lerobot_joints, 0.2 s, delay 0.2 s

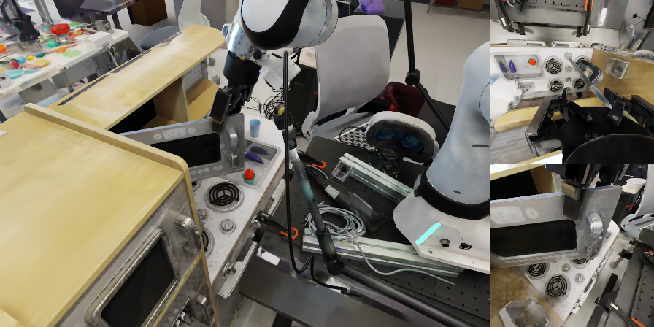R joints 16 -6 -10 -149 25 154 -18, 482 81 371, 19 25 -95, -9 97 23, 86. Camera 186 539 769, 34 -64 -69, -88 -47 0
{"j1.pos": 16.4, "j2.pos": -6.2, "j3.pos": -9.6, "j4.pos": -148.9, "j5.pos": 25.2, "j6.pos": 154.3, "j7.pos": -18.4, "grip.pos": 98}

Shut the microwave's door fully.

{"j1.pos": 14.2, "j2.pos": 7.2, "j3.pos": -12.2, "j4.pos": -137.0, "j5.pos": 24.7, "j6.pos": 165.7, "j7.pos": -24.5, "grip.pos": 98}
